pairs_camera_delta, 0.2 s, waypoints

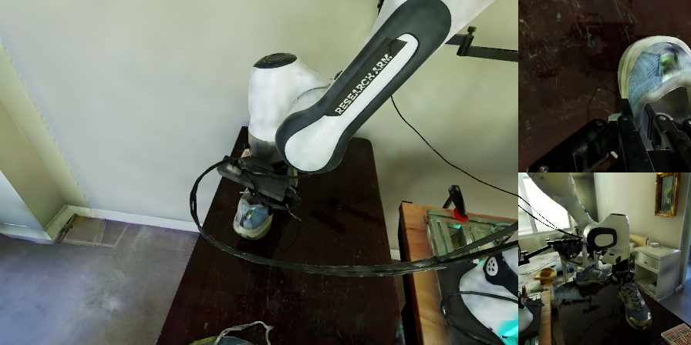R 23 80 699, 0 75 66, -86 -34 38, 14. Camera 642, 0 -74 -67

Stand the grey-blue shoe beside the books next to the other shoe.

position x=+35 y=+21 z=-34 rotation rx=+0.7 ry=-22.4 rz=-20.5 grip=-14
